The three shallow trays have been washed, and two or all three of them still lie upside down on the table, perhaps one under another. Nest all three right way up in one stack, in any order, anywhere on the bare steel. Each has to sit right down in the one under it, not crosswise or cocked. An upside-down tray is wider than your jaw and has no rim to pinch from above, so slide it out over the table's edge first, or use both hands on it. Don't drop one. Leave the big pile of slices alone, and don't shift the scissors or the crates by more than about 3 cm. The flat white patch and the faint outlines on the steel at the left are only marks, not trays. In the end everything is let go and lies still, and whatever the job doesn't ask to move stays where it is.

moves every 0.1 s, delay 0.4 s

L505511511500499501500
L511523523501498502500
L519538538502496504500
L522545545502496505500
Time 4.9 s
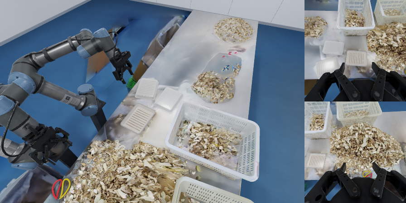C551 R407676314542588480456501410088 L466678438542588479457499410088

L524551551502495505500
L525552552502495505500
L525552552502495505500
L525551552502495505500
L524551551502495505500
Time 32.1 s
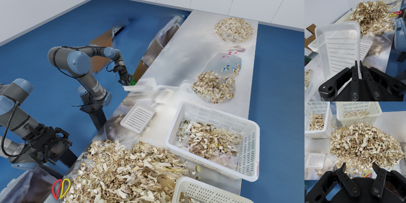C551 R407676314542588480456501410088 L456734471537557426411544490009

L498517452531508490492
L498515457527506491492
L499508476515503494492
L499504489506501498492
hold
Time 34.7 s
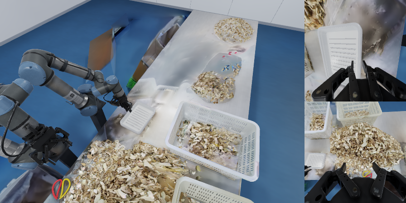C551 R407676314542588480456501410088 L456763439530594483418534546032

L493467505
L492468505
L488464508
L484461510
L480456513
L479455513
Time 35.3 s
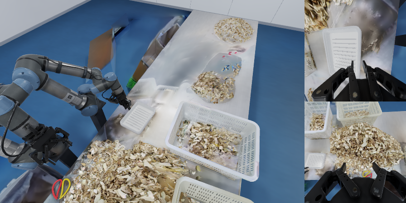C551 R407676314542588480456501410088 L454755440529594483418534546032

L482460512
L485467509
L492482505
L497492502
hold
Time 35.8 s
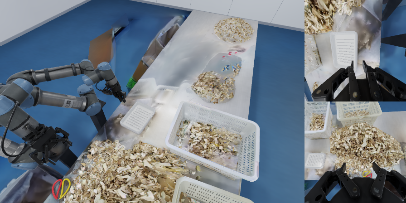C551 R407676314542588480456501410088 L446737445529594483418534546032

hold
hold
hold
hold
hold
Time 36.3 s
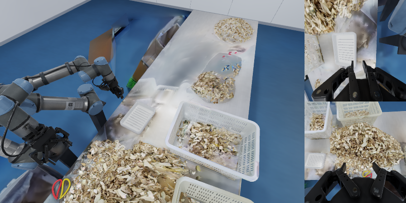C551 R407676314542588480456501410088 L443731447530594483418534546032

hold
hold
hold
hold
hold
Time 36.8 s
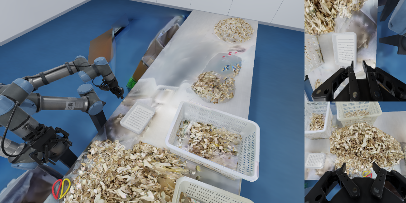C551 R407676314542588480456501410088 L443731446530594483418534546032

hold
hold
hold
hold
hold
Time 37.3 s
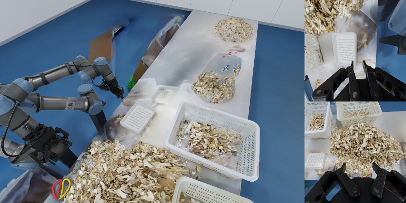C551 R407676314542588480456501410088 L443731446530594483418534546032

done
